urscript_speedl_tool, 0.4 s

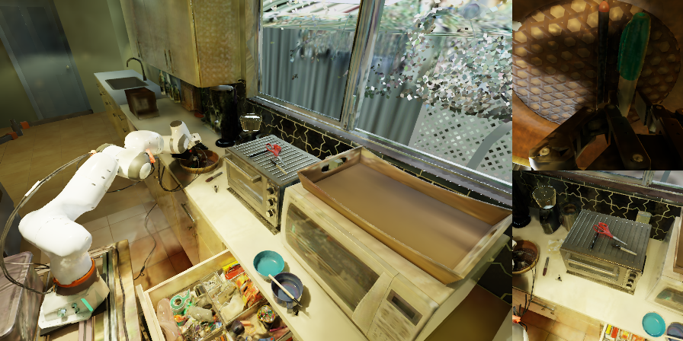R -389 800 1417, 13 91 38, -95 0 32, 27. Camera 822, 0 52 85, 100 0 0

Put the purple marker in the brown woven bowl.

speedl(in_tool([-0.001, 0.000, -0.002, 0.00, 0.00, 0.00]), a=5)
rq_move(177)
